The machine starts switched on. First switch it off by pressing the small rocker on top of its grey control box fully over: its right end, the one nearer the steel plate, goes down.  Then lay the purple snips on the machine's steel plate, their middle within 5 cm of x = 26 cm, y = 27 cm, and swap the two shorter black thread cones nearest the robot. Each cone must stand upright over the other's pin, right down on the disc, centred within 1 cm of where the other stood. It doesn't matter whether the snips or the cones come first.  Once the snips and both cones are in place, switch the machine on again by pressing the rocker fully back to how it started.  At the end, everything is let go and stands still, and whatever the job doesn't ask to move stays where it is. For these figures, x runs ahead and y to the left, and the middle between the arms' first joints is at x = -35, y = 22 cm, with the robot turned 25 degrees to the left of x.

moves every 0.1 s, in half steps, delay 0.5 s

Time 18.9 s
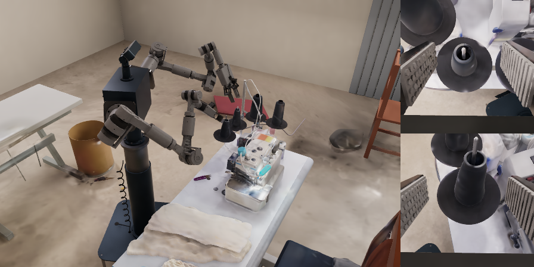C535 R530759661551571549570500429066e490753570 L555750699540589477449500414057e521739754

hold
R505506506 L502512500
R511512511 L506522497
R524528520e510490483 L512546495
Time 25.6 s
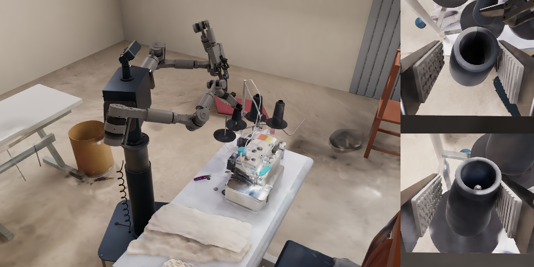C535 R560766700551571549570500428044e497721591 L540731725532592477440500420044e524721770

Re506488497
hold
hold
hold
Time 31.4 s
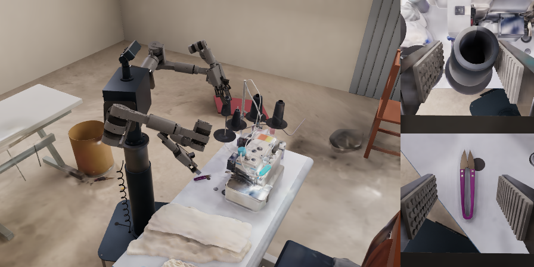C535 R502824626554582520533500406047e503728560 L541738670539589476448499414044e526718736

R506520501 L494588503
R502510502500500500465 L496582502
R500502500500500500465e497510490 L496574504
R500500498500500500477e497508488 L498552504
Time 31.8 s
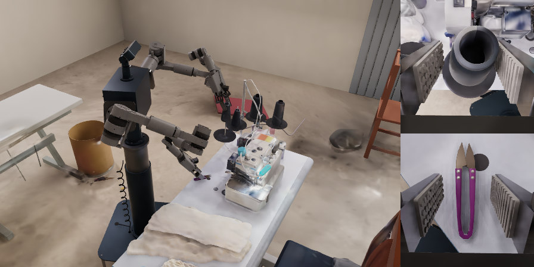C535 R507833628554582519533500406042e502733560 L541749670539589476448500414044e525726739

R498502500500500502494 L498532504e484532502
R500500500500500500494 L498522500e485526495
R502500498500500500494 L498520498
R496490496 L500512500
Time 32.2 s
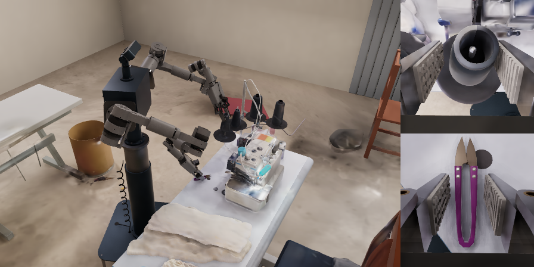C535 R507836628554582519534500406022e501735560 L541766670539589476448500414044e520740743

R493476491
R484454486
R480434480
R486448483 Le495510490
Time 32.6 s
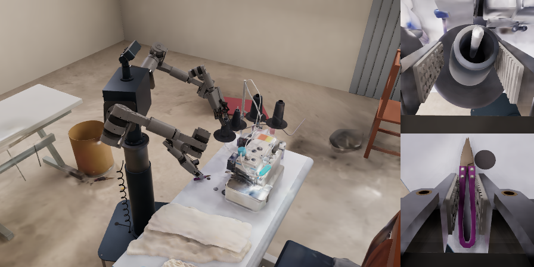C535 R507836629554582520534500406013e501735559 L541773671539589476448500414044e517746745

R493466491 Le493512489
R496484496
R500496500
hold
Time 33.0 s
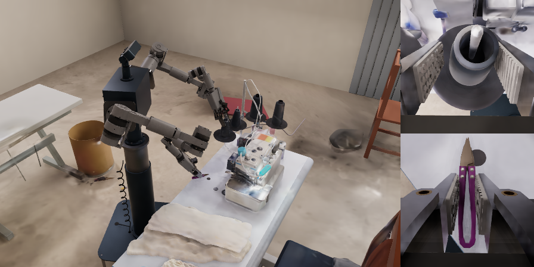C535 R504829625553582519534500406013e502732558 L541773670539589476448500414044e516747745

hold
hold
hold
hold
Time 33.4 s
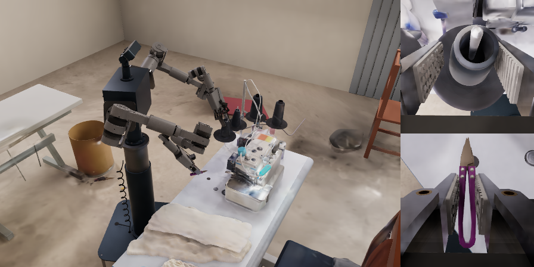C535 R502823624553582520534500406013e503728557 L541773670539589476448500415044e515748744

R504488498500506500490 L500500500500498500519
R508476495500512502490 L500500500500498500519
R517448492501526506490 L500500500500500500516
R527424487499538508490 L500498500500500500506
R542422477499536508490 L500488500
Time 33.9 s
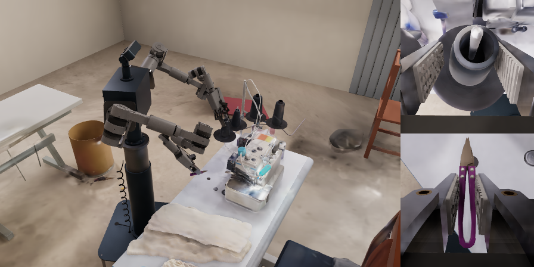C535 R503823624553582519534500406013e503728557 L541773670539589476448500415044e515748744

R554430462499534508490 L500478500
R572456438500518502490 L500452500e509482469
R581478425502498496490 L502430500e514470458
R583490411499496494490 L499420494
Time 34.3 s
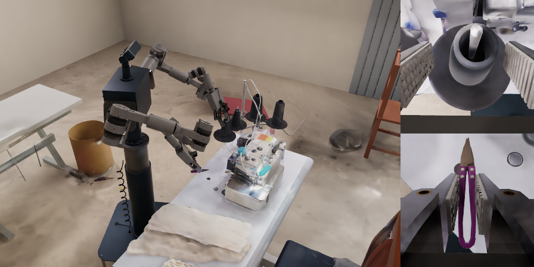C535 R505815621552584510519500402013e505724557 L541773670539589476448500414060e515748743

R579496409500496496490 L502416496
R579496407500494496490 L523422492498500496490
R581496409500494496490 L541432486497500494490
R572504424500496496490e469488415 L560476482497500494465
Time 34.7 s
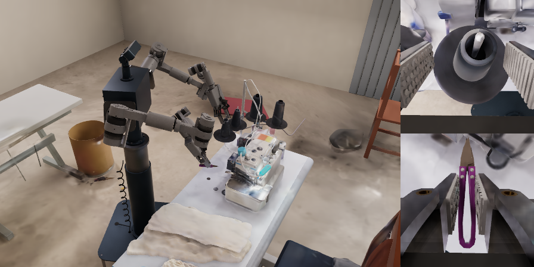C535 R518803612551586502502501400013e506713547 L541767671539589477449500414060e517745740

R566510439500496496490e471500437 L578514478495500492475
R560520456500494496490 L557548492498498496470e488538521
R557526470499492494490 L532566499500498500488e482550516
R538524482500494496490 L514552499500500502486
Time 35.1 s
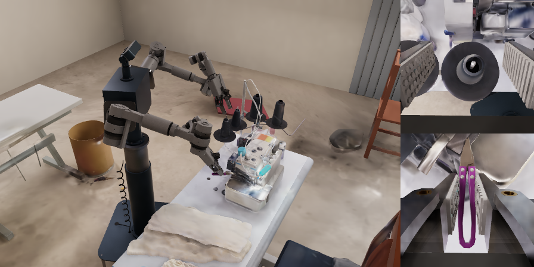C535 R535801594553585505509501400013e503705524 L543751670540589476449500414054e521735734

R523522488 L506534501
R514518495 L504516502
R508516499 L500504502
R504510500500498500522
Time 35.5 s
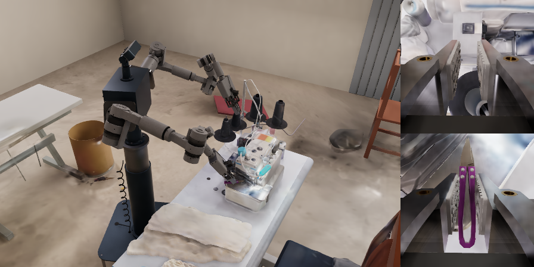C535 R549804583556583508514500401013e498704511 L557754666544586474449500414009e521736737

R500504500500498500522
R500500500500500500519
R500500500500500500507
hold
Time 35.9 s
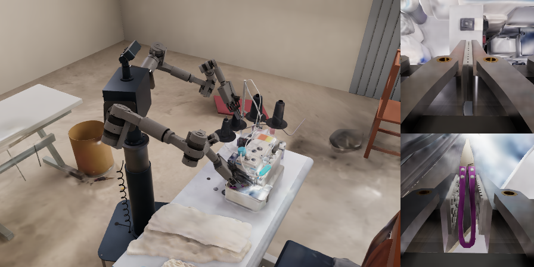C535 R554808580557582509515500401013e497706509 L558760666543586474448500414000e519740739

hold
hold
hold
hold
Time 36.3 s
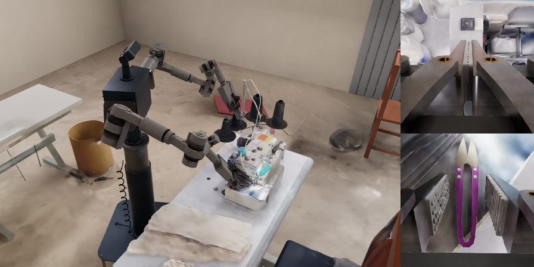C535 R554809581557582510516500401032e497707509 L558760666543586474448500414000e519740739

R494490499
R485480495
R475462489
R468448485
R477456488
R485470494
R492486497
R498496498
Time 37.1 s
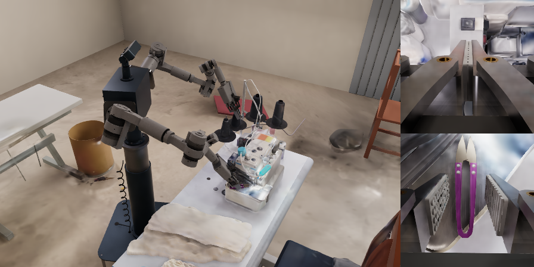C535 R552807580556582510517500401032e496705508 L558760666543586474448500414000e519740739

hold
hold
hold
R495496494500500502505 L510506497
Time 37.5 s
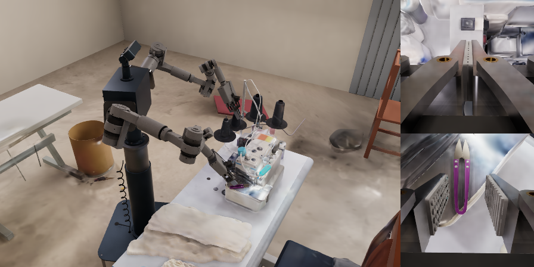C535 R547799578556582509517500401032e494699505 L558760666543586474448500414000e519740739

R491492489498502504505 L517514492
R481480474497504510515 L535530486
R470470465498502516513 L552542480
R472464461498504516520 L560550478
R470466459497504514514 L566552475
R481476472499502508513 L552548480
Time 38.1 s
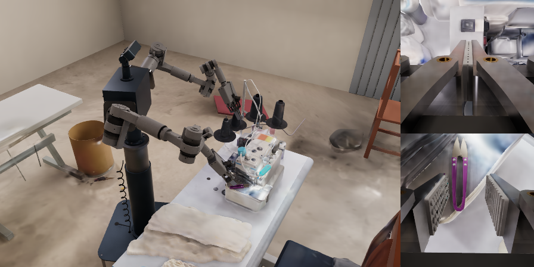C535 R546798577555583509516500401033e493697504 L560761665543586474448500414000e519741739

R490484481501502506507 L541542486
R495492490e494478501 L521536494
R502498498e501482508 L502532500
L492526503
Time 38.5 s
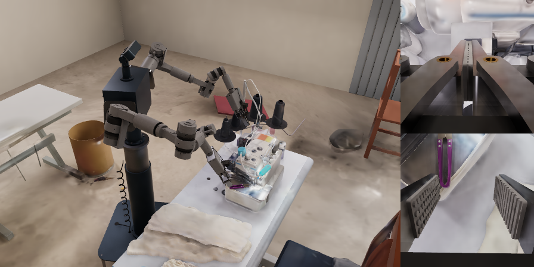C535 R539793570545589506514500401051e490689499 L572770660543586474448500414000e518742739

L491518507
L493514507
L490514505
L494510503
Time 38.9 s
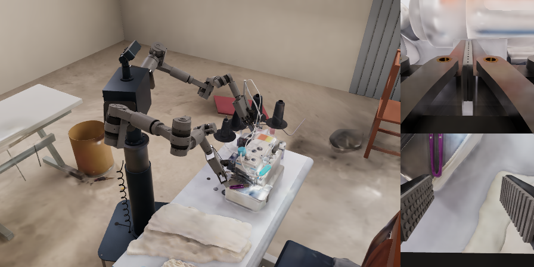C535 R537790566542591506513500401058e487684497 L579778658543586474449500414000e517744738

Re503490506 L496506502
Re503490506 L496504502
L498504502
L498504500
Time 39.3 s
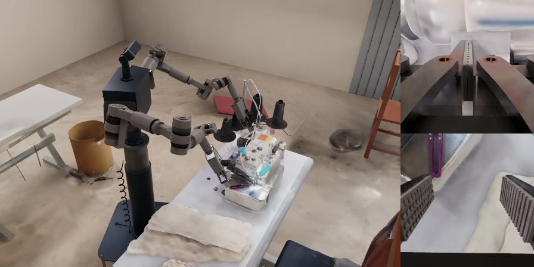C535 R537790566542591505513500401058e487683497 L578781658544585473448500414000e516746739

L498506502
L498504502
L498504500
L498506500e495506492
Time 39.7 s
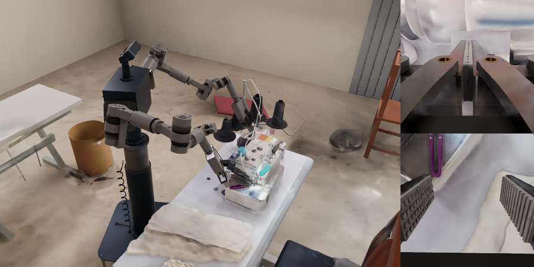C535 R537790566542591506513500401058e487682498 L578781658545585473449500414000e516747739

L498504502
L496504500
L498504500
L498504502
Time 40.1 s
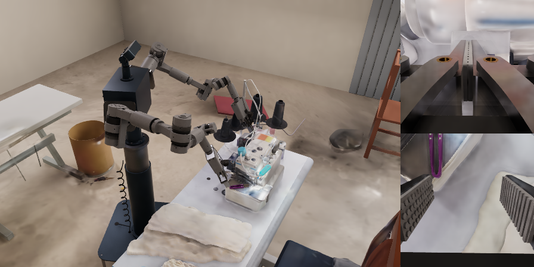C535 R537790566542591506513500401058e487682498 L578781658545585473449500414000e516747739

L498492502
L500480500
L488456505502500500514
L479434508500500500509
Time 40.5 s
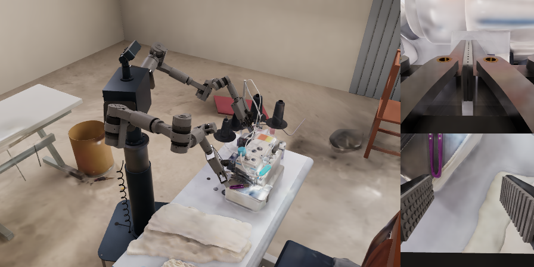C535 R537790566542591506513500401058e487682498 L578781658545585473449500414000e516747739

L457430517498500500530
L436438527500500500523
L436444525500500498535
L440448524500500498523
L457464517500500500521
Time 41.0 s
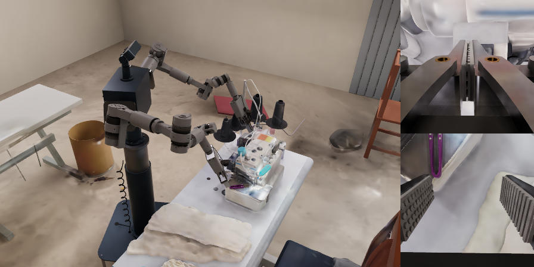C535 R537790566542591506513500401058e487682498 L575776660543587475448501414004e517745738

L475476509498500500510
L488490503498500500506e497506492
Le495506492
hold
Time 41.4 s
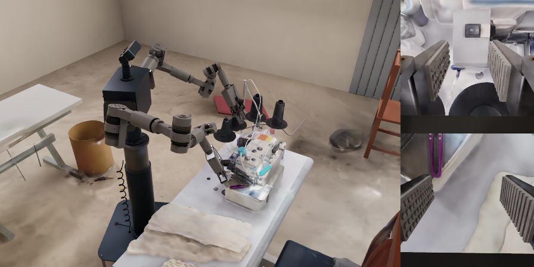C535 R537790566542591506513500401058e487682498 L562763665543587475449501414039e518742738

hold
hold
hold
hold
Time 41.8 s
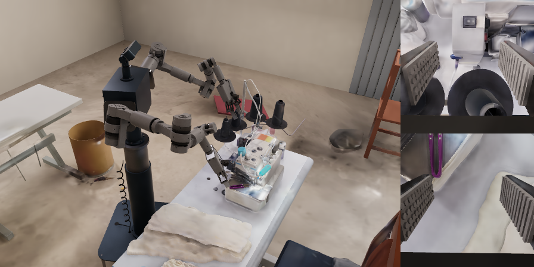C535 R537790566542591506513500401058e487682498 L557758667543586474449500414052e519741737

hold
hold
hold
hold
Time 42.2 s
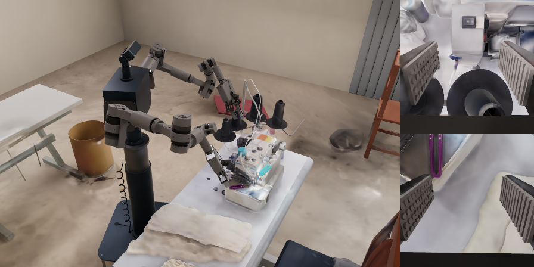C535 R537790566542591506513500401058e487682498 L557758667543586474449500414052e519741737

hold
hold
hold
hold
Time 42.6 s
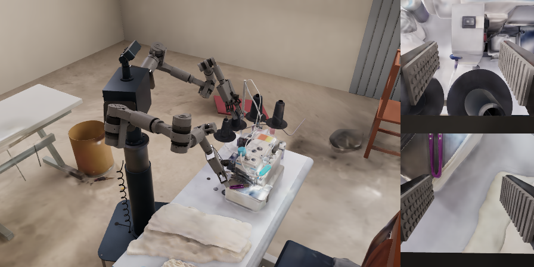C535 R537790566542591506513500401058e487682498 L557758667543586474449500414052e519741737

done
